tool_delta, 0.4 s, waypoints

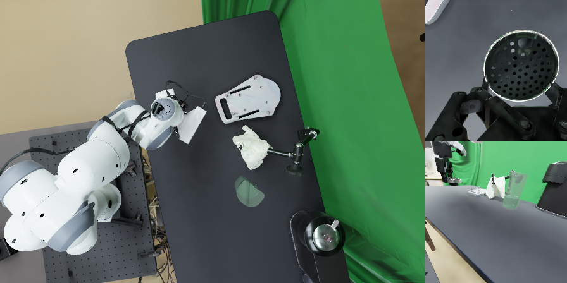R -144 1268 139, 1 100 2, -51 2 -86, 76. Camera 1379, 0 100 4, 100 0 0

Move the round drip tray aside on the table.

R406430538497499502460
